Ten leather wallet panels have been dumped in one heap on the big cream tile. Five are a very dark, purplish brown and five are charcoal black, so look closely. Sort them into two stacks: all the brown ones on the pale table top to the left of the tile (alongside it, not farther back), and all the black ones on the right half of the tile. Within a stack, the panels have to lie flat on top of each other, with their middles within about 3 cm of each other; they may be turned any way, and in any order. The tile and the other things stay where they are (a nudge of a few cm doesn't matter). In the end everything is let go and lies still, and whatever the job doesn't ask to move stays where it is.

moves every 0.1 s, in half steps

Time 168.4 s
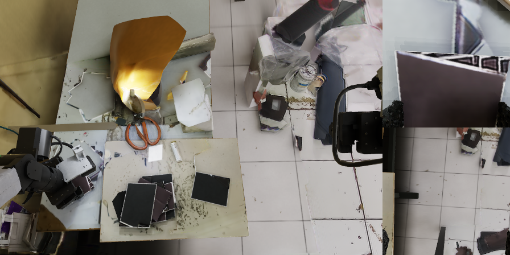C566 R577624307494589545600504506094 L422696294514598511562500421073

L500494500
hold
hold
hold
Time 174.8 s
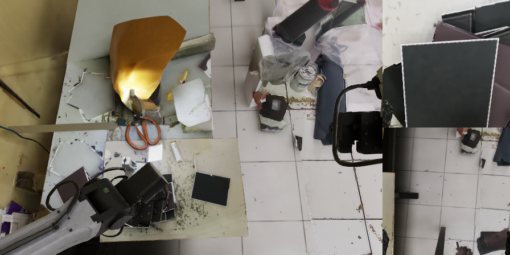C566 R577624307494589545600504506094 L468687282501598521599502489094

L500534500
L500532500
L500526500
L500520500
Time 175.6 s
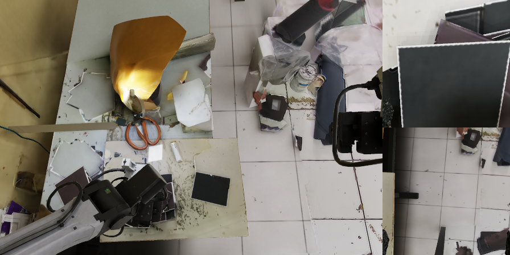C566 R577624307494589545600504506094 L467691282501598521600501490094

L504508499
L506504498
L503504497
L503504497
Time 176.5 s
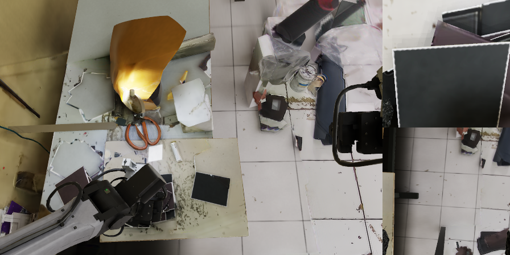C566 R577624307494589545600504506094 L468691283503598521599499490087

L499502498501500502473
L495502497501500504486
L493502498499498504490
L491502498499498504489
L491502498499498504490
L494500500
L494500500
L494500500
L494500500
L494500500
L494500500
L494500500
L496500499
L496500499
L496500499
L494500500
L494500500
L496500499
L496500499
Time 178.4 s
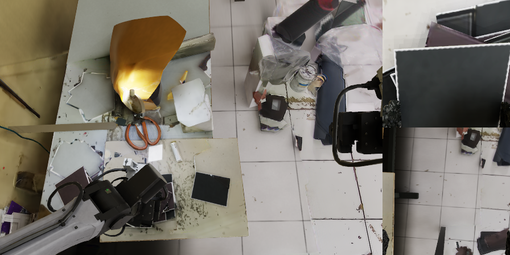C566 R577624307494589545600504506094 L469691283503598521599499489078

L499482498
L504462499
L537442506500490500490
L581426521502482493490
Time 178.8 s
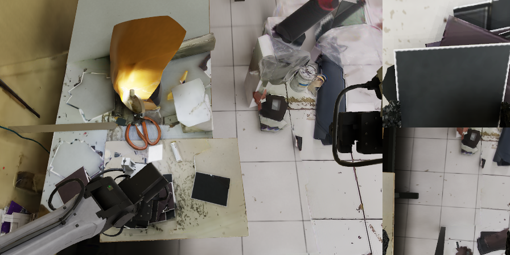C566 R577624307494589545600504506094 L468688282496598519600506492078

L613432531504476486490
L612450529504472484490
L600466522501470487490
L573476515501476487490
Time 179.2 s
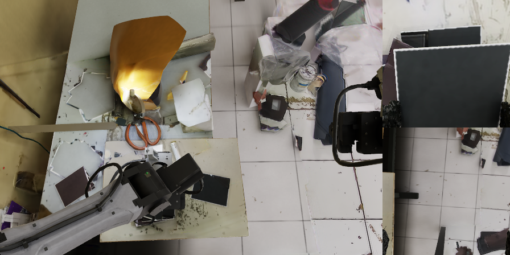C566 R577624307494589545600504506094 L483682287493598519600506503078

L578478518503476487490
L586480519503476487490
L608482528504474484490
L586484519504480484490
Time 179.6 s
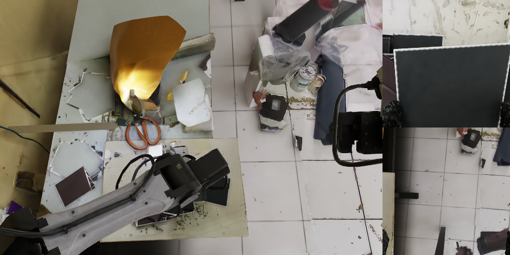C566 R577624307494589545600504506094 L494683290491598519599507514078

L582490517502478485490
L582492518501476487490
L591496522503478487490
L583506514503480487490
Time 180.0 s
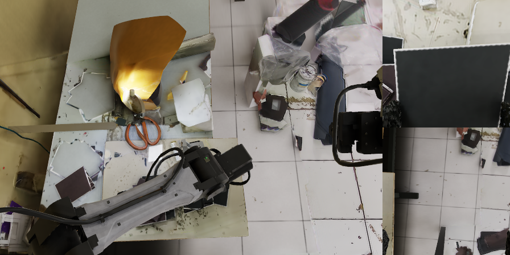C566 R577624307494589545600504506094 L504684293489598519597506524078

L564510507501482487490
L556506507501484487490
L548506509503488487490
L543506507503492487490
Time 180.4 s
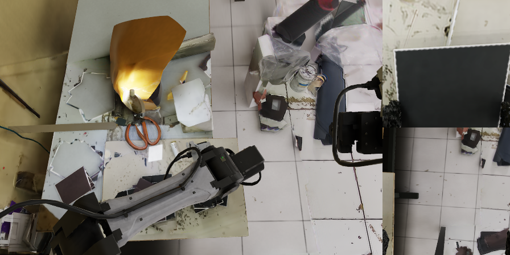C566 R577624307494589545600504506094 L508689294486597518595508531078

L538506504502496485490
L538500504502498485490
L539498506503500482490
L540502508503500482490
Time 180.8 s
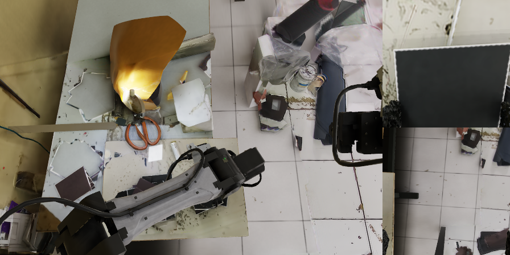C566 R577624307494589545600504506094 L508690294485597517594509532078

L540502508503500482490
L540506508503500482490
L541510507503500482490
L541506507503500482490
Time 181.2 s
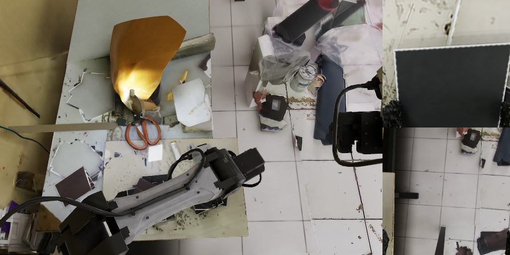C566 R577624307494589545600504506094 L508692294484597517594509532078

L540504508503500482490
L540500508503500482490
L540498508505500480490
L540496508505502480490
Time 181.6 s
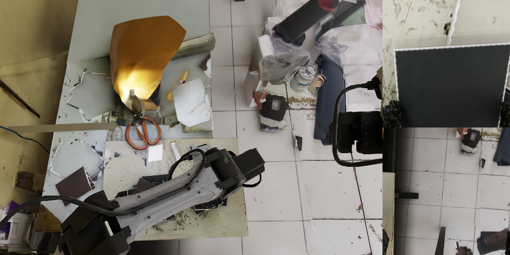C566 R577624307494589545600504506094 L509692294485597517594509533078

L540496508505502480490
L535496505503502482490
L527494501501502487490
L518494499499500490490
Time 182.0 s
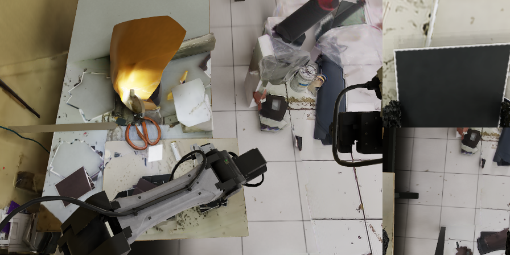C566 R577624307494589545600504506094 L512693295490598519595504532078

L512492497498500492490
L508492498
L503492497
L499492498
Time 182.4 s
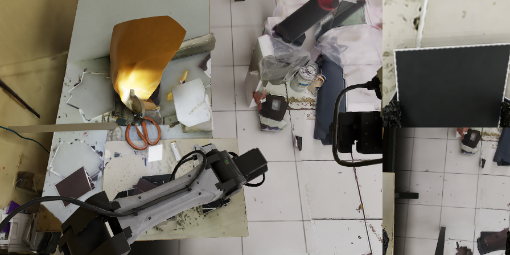C566 R577624307494589545600504506094 L513693295492598518595502532078

L498492501
L498492501
L498492501
L498492501
L498492501
L498494501
L498494501
L498494501
L499494502
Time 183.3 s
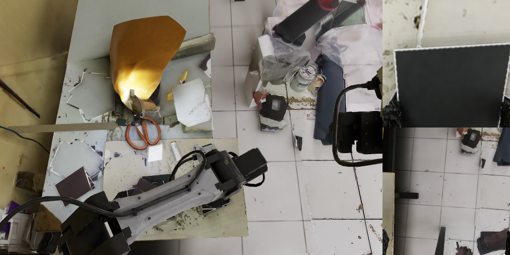C566 R577624307494589545600504506094 L513693294492598518595501532077

L499496502
L498498501
hold
hold
L500500500501500502514
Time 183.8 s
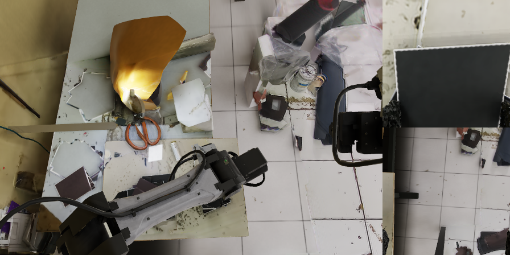C566 R577624307494589545600504506094 L513692294493598518595501532079

L500500500501500502513
L498500501501500502509
hold
hold
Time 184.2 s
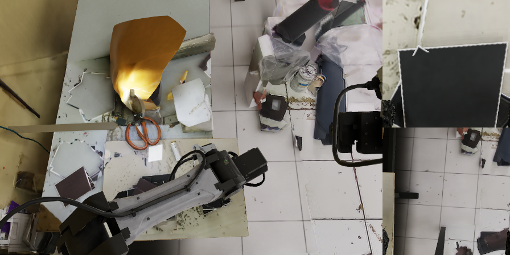C566 R577624307494589545600504506094 L513692294493598518595501532089

hold
L496482501500498500500
L494466500500494500500
L482452497499480498505
L476440496501466496505
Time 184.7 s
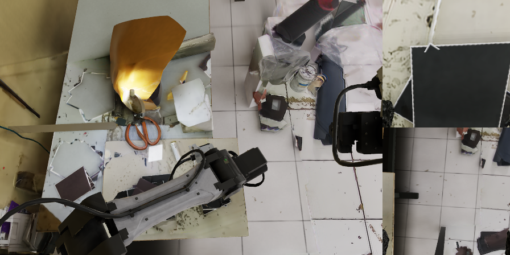C566 R577624307494589545600504506094 L512690294491598517593503536093

L465440493501456496500
L456448490499450496500
L443460489499446496500
L430472487496442499500
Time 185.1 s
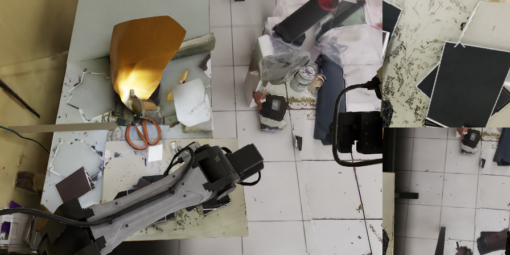C566 R577624307494589545600504506094 L506681292490598517583498556094

L416480482494442502500
L415482480494442502500
L410484475494446502500
L408482474496450501500
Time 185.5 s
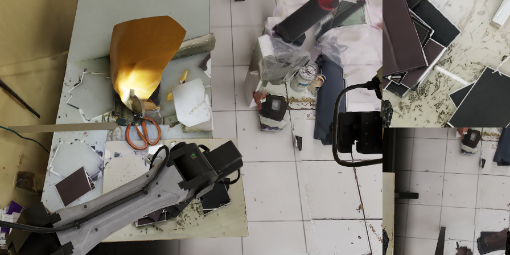C566 R577624307494589545600504506094 L493676290486598514565499576094

L421488477496458501500
L430490480496466501500
L441496481494474502500
L443500483494480502500
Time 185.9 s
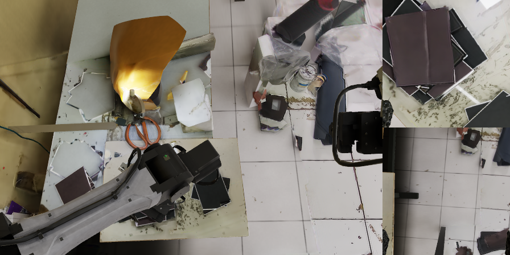C566 R577624307494589545600504506094 L483673287485598512552497585094

L450500483494484502500
L458500485494486502500
L471504487494490502500
L476506488492492502500
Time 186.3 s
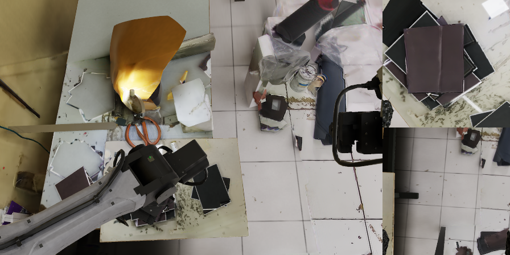C566 R577624307494589545600504506094 L478671286485598512547497588094

L474508489492494502500
L471506487492496502500
L470504488492496502500
L471502487494496502500
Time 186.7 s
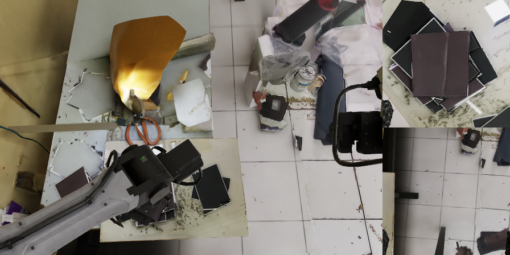C566 R577624307494589545600504506094 L475671286485598511545497589094

L476504488492498502500
L480508489493498504500
L485510492493500504500
L487512491493500504500
L487512491493500504500
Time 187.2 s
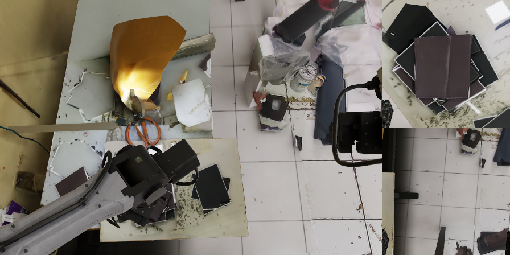C566 R577624307494589545600504506094 L474670285485598511545496589094

L487510491493498504500
L490508493493500504500
L494506493
L496506495
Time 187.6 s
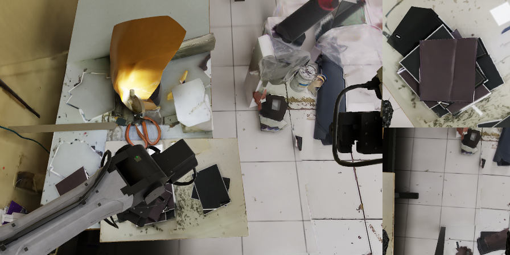C566 R577624307494589545600504506094 L473671284484598509544499590094

L499506496
L499504498
hold
hold
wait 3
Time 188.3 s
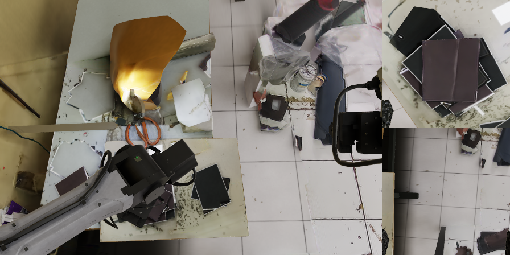C566 R577624307494589545600504506094 L473671284483598509545500589094

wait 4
L495522505
L488540510
L487562514502500499500
L498568521507500494500
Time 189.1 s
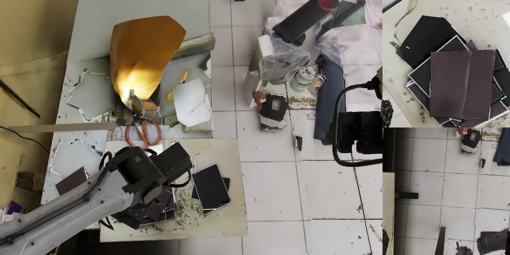C566 R577624307494589545600504506094 L468677283480598505544505589094

L511564524510500491500
L518546526512500490500
L520536528512500490500
L520532528512500490500
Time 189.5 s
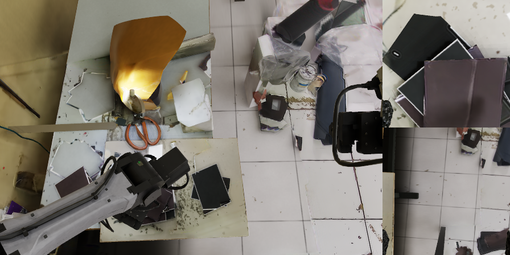C566 R577624307494589545600504506094 L468685283481598506545504589094

L515532525510500493500
L512530521509500493500
L512520521509500493500
L512516520509500493500
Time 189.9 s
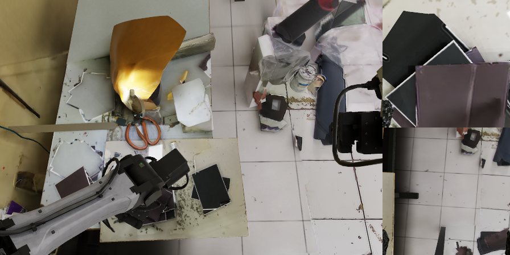C566 R577624307494589545600504506094 L468688284482598506545503589094

L512518520509500495500
L511520516507500496500
L511520516507500496500
L511518516507500496500
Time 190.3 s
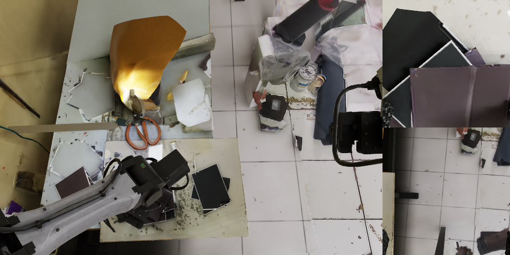C566 R577624307494589545600504506094 L469691284482598506545503589094

L511514516509500495500
L509510516509500495500
L509508516507500496500
L509506516507500496500
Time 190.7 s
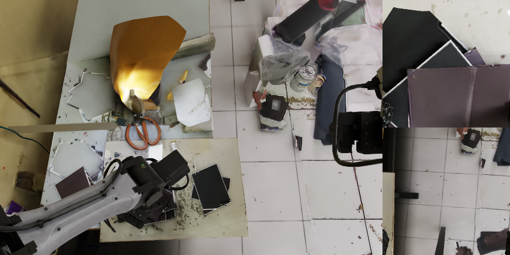C566 R577624307494589545600504506094 L469691284482598507545502589094

L509506516507500496500
L509506516507500496500
L508506514507500496500
L508506514507500496500
L506506513508500498500
L508506512506500498500
L506506513506500498500
L506504513506500498500
L506504513506500498500
L508504512506500498500
L508504512506500498500
L506504513506500498500
L506504513508498498500
L508504512506500498500
L506494513506500498500
L506482513506500498500
L508480512508498498500
L508478514507500496500
L508480514507500496500
L508482514507500496500
L508488514507500496500
L508492514507498496500
L508492514507500496500
L508492514507500496500
L508492514507500496500
L508492514507500496500
L508492514507500496500
L508492514507500496500
L508492514507500496500
L508492512507500496500
L508492512506500498500
L508492512506498498500
L508492512507498496500
L508492514507498496500
L508492514507500496500
L508496514507500496500
L508500514507500496500
L508502512506498498500
L508506512506498498500
L506506513506498498500
L508504512506500498500
L508504512506500498500
L508504512506500498500
L506506513506498498500
L508504512506498498500
L508504512506500498500
L508506512506500498500
L506506513506498498500
L506504513506498498500
L508504512506500498500
L508506512506500498500
L508504512506498498500
L508494512506498498500
L506484513506500498500
L508480512506500498500
L508478514507500496500
L508480514507498496500
L508482514507498496500
L508488514507498496500
L508492514507500496500
L508492514507500496500
L508492514507498496500
L508492514507498496500
L508492514507498496500
L508492512507498496500
L508492512505500496500
L508492512506500498500
L508492512506500498500
L508492512506500498500
L508492512506498498500
L507492509
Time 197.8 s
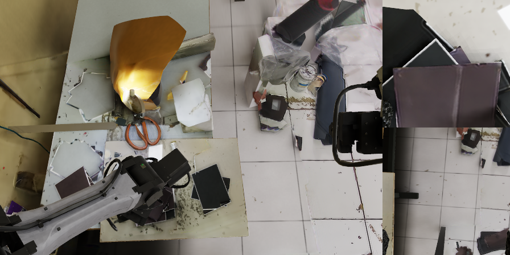C566 R577624307494589545600504506094 L470691287484598511545497589094

L499494496
L495496489
L492498488
L492500488495500504500
L492500488494500502500
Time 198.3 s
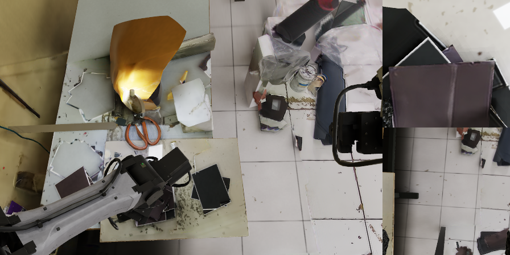C566 R577624307494589545600504506094 L471691288484598512545496589094

L492504488
L493508490
L495510491
L495514491
L495512491
L495512491
L495512491
L495514491
L495514491
L495512491
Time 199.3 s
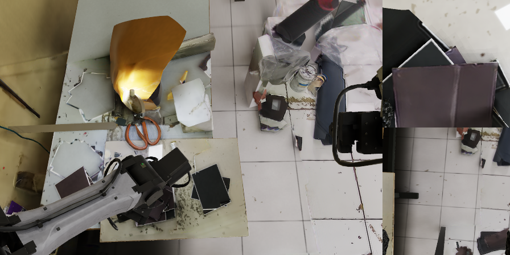C566 R577624307494589545600504506094 L470691287484598511545497589094

L496512493
L498508494
L501506498
L502506499
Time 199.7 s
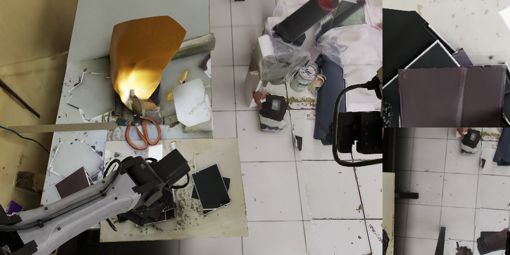C566 R577624307494589545600504506094 L470692287483598510545499589094

L502504499
L502504499
hold
hold
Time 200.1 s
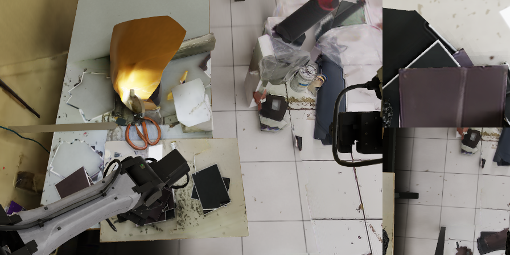C566 R577624307494589545600504506094 L470692287484598510545499589094

hold
L502502501500500500473
L502502501500500500473
L502502501500500500485
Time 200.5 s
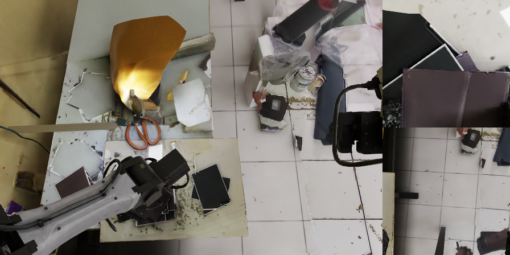C566 R577624307494589545600504506094 L470692286484598510545499589078

L502502501500500500489
L502502501500500500489
L502502501500500500489
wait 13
L500482500
L496464501
L476450505500516500490
L455434509498530499490
L435430512498544501490
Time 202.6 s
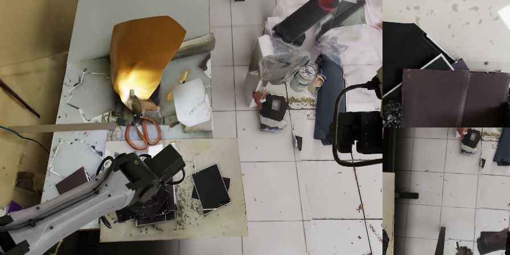C566 R577624307494589545600504506094 L467689288486598510549498587078

L423434507498554501490
L421450499495562505490
L422462497495566505490
L423468501495566505490
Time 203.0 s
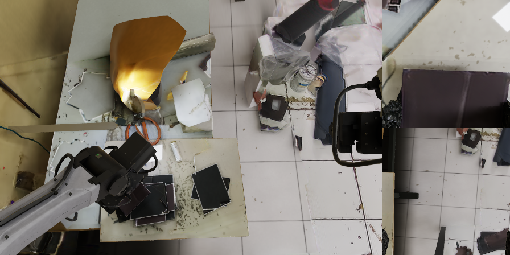C566 R577624307494589545600504506094 L455684291488599511568500573078

L424470503497568503490
L430472509501568502490
L432476511502568499490
L436480516506570498490
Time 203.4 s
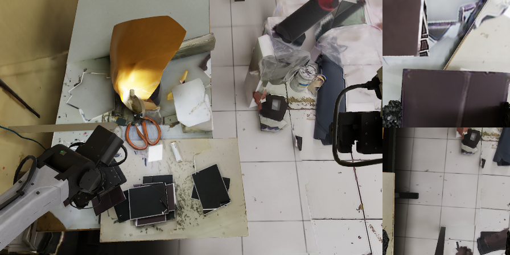C566 R577624307494589545600504506094 L442684291490599509585503553078

L439482521508570498490
L442486524510570497490
L445490526512572497490
L445496526514572498490
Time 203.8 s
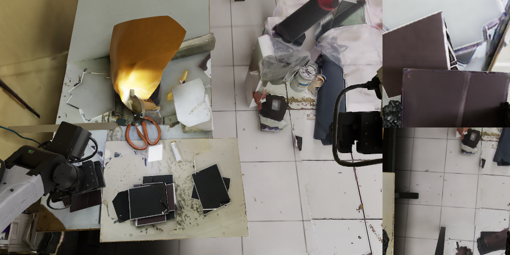C566 R577624307494589545600504506094 L431686292494599509596503528078

L447500527514570498490
L468492528516556498490
L477496529516548498490
L483500528516544498490
